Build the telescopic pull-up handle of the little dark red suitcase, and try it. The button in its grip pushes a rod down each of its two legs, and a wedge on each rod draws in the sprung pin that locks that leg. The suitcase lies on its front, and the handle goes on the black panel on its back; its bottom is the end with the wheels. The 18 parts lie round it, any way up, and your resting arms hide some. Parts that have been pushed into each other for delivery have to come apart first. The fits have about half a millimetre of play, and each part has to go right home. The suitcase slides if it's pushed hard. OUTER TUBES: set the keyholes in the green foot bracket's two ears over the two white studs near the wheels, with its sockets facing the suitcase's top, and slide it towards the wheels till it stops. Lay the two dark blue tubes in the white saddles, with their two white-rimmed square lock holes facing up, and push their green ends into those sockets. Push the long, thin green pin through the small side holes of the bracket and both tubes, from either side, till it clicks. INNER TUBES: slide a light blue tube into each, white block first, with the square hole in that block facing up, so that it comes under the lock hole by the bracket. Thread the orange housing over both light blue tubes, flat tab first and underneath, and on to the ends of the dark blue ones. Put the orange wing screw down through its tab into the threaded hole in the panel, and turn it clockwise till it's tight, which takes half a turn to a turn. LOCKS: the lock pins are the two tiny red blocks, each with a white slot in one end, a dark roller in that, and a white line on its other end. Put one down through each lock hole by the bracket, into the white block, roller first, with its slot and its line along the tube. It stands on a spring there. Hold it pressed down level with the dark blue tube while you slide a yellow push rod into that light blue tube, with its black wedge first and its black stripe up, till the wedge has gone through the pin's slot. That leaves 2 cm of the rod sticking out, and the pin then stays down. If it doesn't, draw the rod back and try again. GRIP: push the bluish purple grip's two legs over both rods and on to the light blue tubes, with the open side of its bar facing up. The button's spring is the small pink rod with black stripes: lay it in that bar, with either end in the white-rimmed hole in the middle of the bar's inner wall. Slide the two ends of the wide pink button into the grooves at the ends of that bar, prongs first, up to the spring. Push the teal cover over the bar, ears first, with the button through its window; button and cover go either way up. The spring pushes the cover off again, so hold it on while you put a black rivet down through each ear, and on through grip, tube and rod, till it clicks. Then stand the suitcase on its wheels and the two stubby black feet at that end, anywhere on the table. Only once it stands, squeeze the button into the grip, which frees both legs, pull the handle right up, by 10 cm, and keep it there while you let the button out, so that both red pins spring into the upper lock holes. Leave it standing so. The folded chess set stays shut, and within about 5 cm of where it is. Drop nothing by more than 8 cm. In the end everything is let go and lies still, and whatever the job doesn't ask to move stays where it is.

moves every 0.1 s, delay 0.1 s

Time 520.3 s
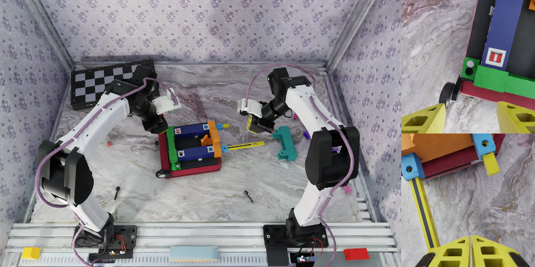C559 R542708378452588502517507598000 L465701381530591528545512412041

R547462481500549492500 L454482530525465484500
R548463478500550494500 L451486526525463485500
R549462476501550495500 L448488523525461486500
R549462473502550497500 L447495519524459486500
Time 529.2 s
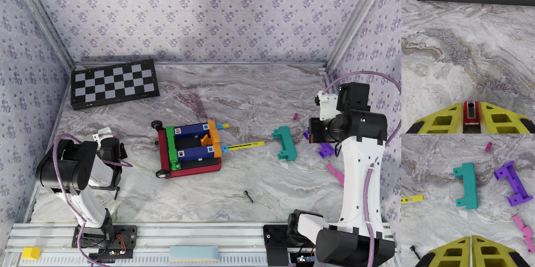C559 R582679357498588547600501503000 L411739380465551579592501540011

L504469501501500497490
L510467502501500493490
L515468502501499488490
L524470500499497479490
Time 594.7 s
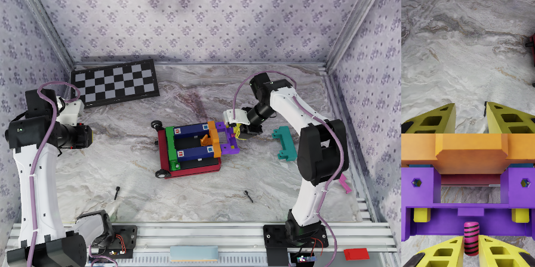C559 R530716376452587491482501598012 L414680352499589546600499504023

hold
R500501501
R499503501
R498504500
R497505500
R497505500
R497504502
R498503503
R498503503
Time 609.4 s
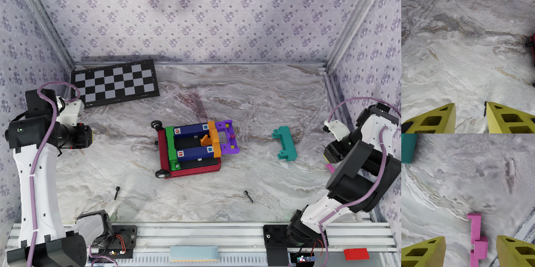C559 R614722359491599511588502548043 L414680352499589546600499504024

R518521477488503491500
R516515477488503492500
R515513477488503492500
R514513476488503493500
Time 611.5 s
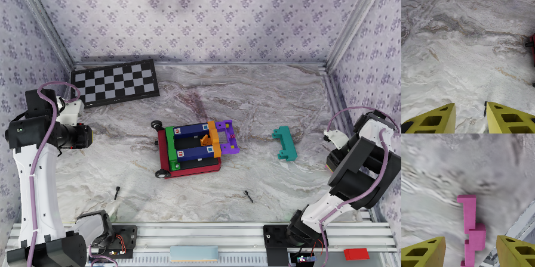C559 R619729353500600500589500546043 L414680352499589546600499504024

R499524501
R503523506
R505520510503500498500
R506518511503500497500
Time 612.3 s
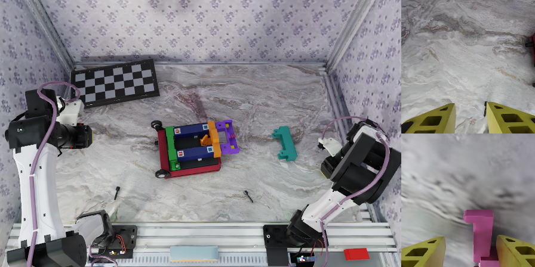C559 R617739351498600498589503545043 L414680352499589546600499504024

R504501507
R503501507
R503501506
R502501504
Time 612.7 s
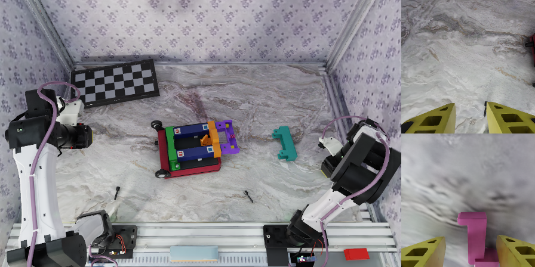C559 R618739352500600499589501545043 L414680352499589546600499504024

R501501502
hold
hold
hold
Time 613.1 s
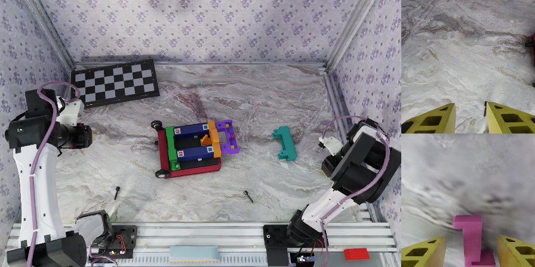C559 R619740352500600500589500545043 L414680352499589546600499504024

R500499500500500500462
R500499500500500500462
R500499500500500500483
R500499500500500500494
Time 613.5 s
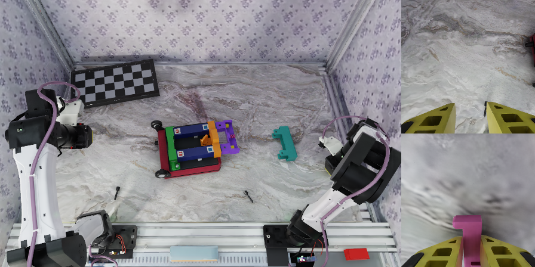C559 R619740352500600500589500545013 L414680352499589546600499504024

R499499500500500500494
R500499500500500500494
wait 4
R499485502
R498471503
R488464518502504501490
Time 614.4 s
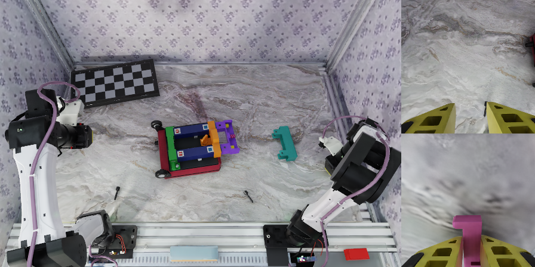C559 R619739352500600499589500545013 L414680352499589546600499504024

R478462531504508501490
R464467543506514503490
R456471548507518505490
R452476551507522507490
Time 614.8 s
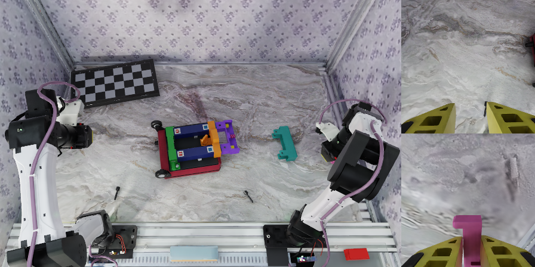C559 R613730364501600503591498540013 L414680352499589546600499504024

R451480553507524509490
R450486552504525511490
R449489550503525511490
R447490549501524511490
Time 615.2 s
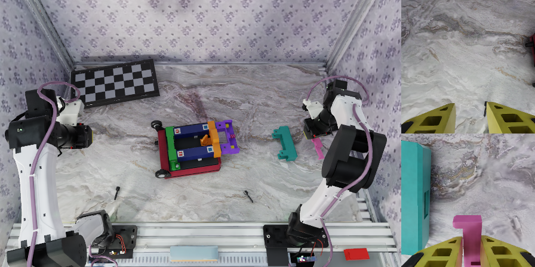C559 R598724382498599511597499524013 L414680352499589546600499504024

R445490548501524511490
R442494545498523511490
R441498542496523510490
R439507533493521507490
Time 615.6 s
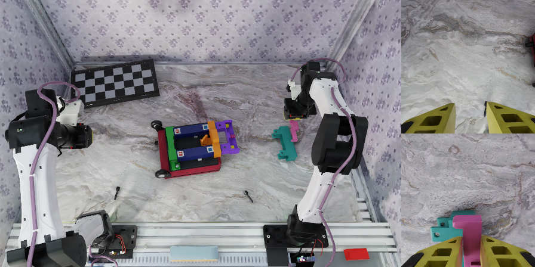C559 R580721399493599515600506505013 L414680352499589546600499504024

R438515526490519504490
R447525509488515499490
R458531498488511494490
R478533488489508492490
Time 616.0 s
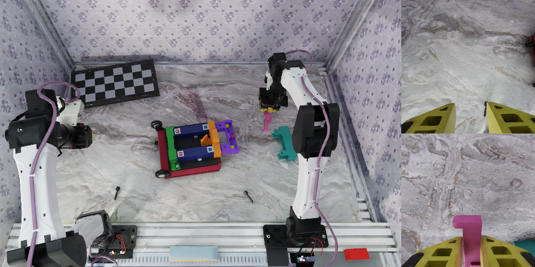C559 R557728407492599507599508490013 L414680352499589546600499504024

R493531489493506492490
R503526495497504494490
R506525497498503496490
R506522502500502497490
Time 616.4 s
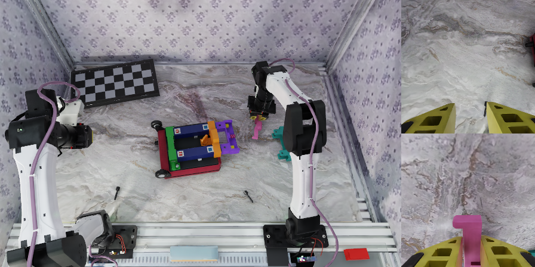C559 R554734404497600500599503487013 L414680352499589546600499504024

R504521504
R504516503
R504513502
R504510502500501498516
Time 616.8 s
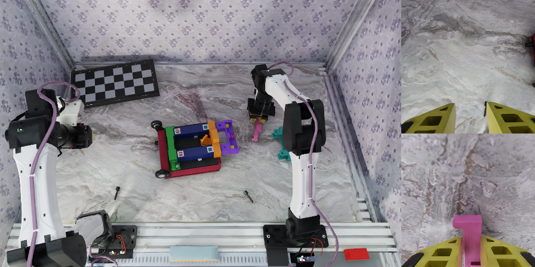C559 R554738404498600501599502486013 L414680352499589546600499504024

R504509501500501498516
R504509501500500499513
R504509501
R504508500
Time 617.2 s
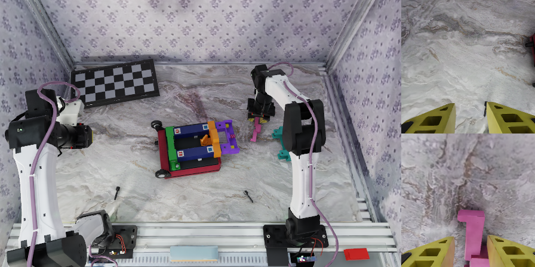C559 R554739404498600501599502486027 L414680352499589546600499504024

R503506500
R501490500
R501473500
R505460497500493501537
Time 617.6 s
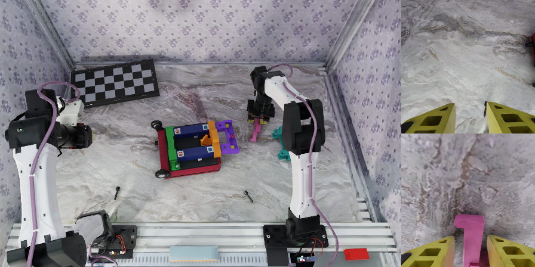C559 R555740404499600501599501486027 L414680352499589546600499504024

R509450495501486503537
R513449489502474506519
R515446485504465509500
R513445486508457513500
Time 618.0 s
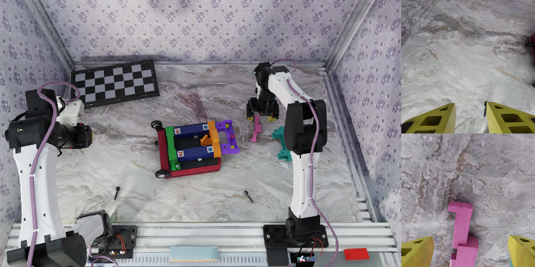C559 R558734404499600499600501498063 L414680352499589546600499504024

R508450484509452515500
R503462482510449516500
R500471482510448516500
R497477483513448517500
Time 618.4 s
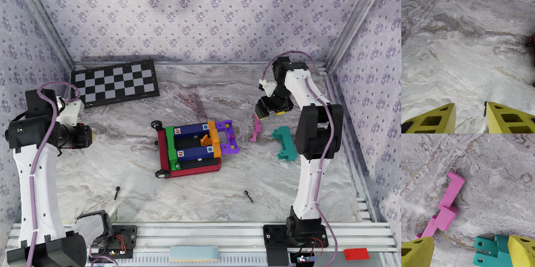C559 R564725401488599502592510538063 L414680352499589546600499504024

R495478488516448519500
R493479492520449520500
R491480497524450521500
R489482498526454520500
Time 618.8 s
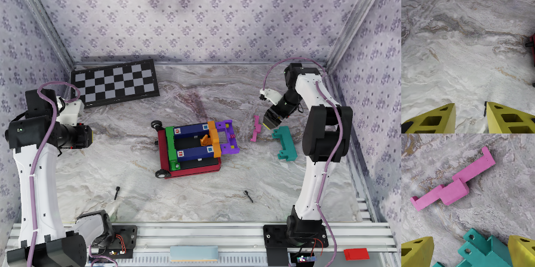C559 R567727396473596498563519575063 L414680352499589546600499504024

R487482500527457520500
R486483503526464517500
R485485505524470516500
R483488506519480512500
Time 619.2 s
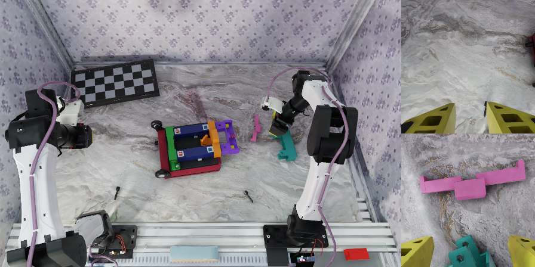C559 R566731393459591500525512596063 L414680352499589546600499504024

R482491507515487510500
R485487507512493508500
R488483506510495507500
R489480505508496507500
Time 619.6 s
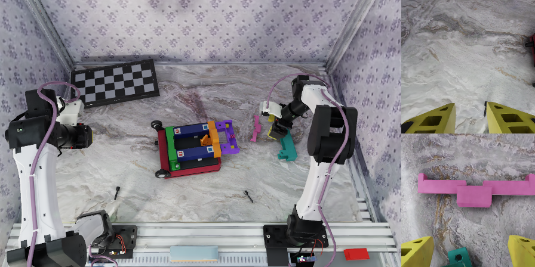C559 R565734394456590502517506598063 L414680352499589546600499504024

R489479504507497507500
R489479503506497507500
R489479503506498507500
R490480502505498506500
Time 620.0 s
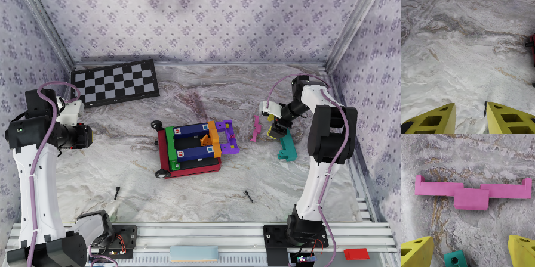C559 R564733395454589504515504599063 L414680352499589546600499504024

R493483501504499504500
R495490500502499502500
R497497499
R499501498
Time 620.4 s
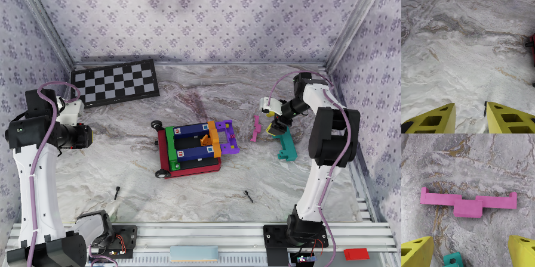C559 R562729396451587508515500599063 L414680352499589546600499504024

R499502498
R500502498
R500502498
R501502498
R501502498
R501502499
hold
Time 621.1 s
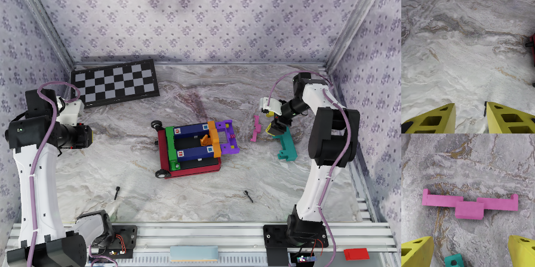C559 R562728395450587507514500599063 L414680352499589546600499504024

hold
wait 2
R496509501500503500500
R492516501500505500500
R490520501500506500500
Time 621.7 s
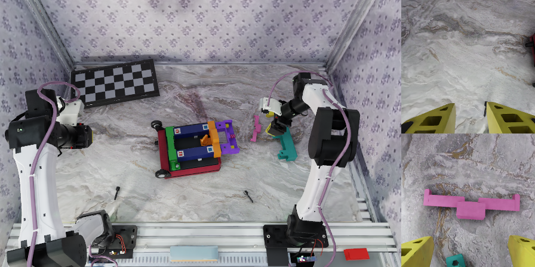C559 R561729395450587506514501599064 L414680352499589546600499504024

R490520504501507499500
R494516509503506499500
R496515510504505499500
R498516510503504499500
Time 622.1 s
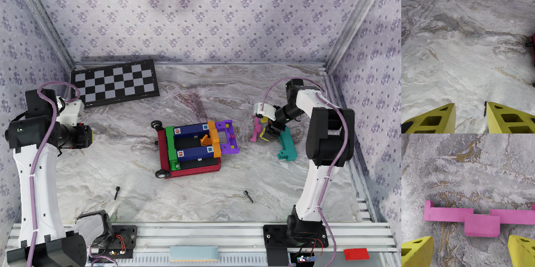C559 R557735393450587506517503598064 L414680352499589546600499504024

R499518508502504499500
R500515507502503499500
R501514505
R501513504
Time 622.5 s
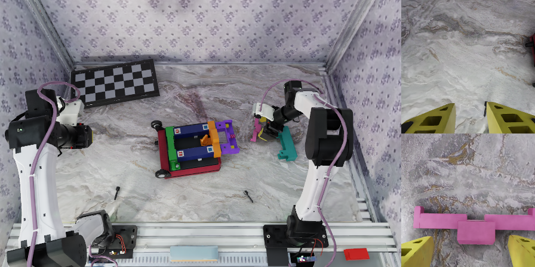C559 R557736395450586509518500598064 L414680352499589546600499504024

R501512503
R501512502
R501512501
R502511501
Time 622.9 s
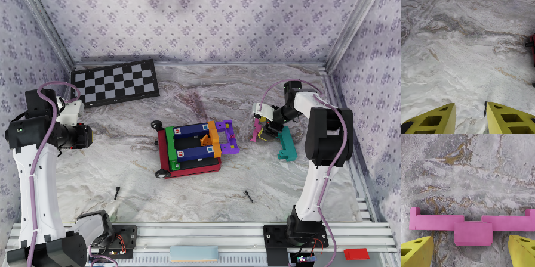C559 R557737395450586510519499598064 L414680352499589546600499504024

R502508501
R501504501
hold
hold
